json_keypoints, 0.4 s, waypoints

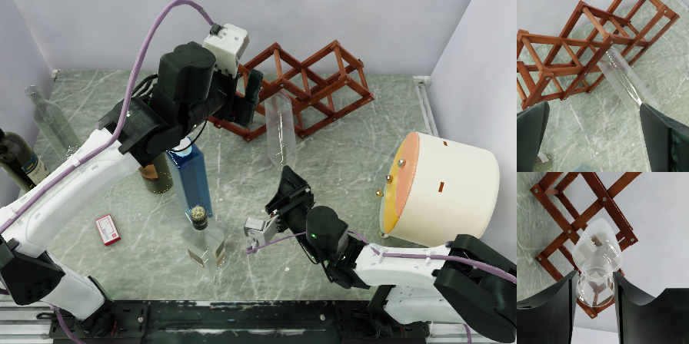R 271 -90 170, 84 53 -13, 8 13 99, 30. L 343 19 373, 83 -45 -33, -48 -88 -2, 87. Camera -180 -4 949, 51 -3 -86, -1 -100 3
{"right": {"points": [170.5, -154.5, 186.2, 268.8, -93.6, 145.6, 272.6, -87.3, 194.9]}, "left": {"points": [242.9, 72.5, 413.1, 317.2, -27.8, 372.4, 368.2, 65.8, 374.3]}}

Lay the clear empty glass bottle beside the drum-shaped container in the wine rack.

{"right": {"points": [190.3, -156.5, 185.4, 287.9, -87.8, 169.1, 287.8, -86.0, 189.0]}, "left": {"points": [242.9, 72.3, 413.7, 317.4, -27.8, 372.9, 368.0, 66.0, 374.2]}}
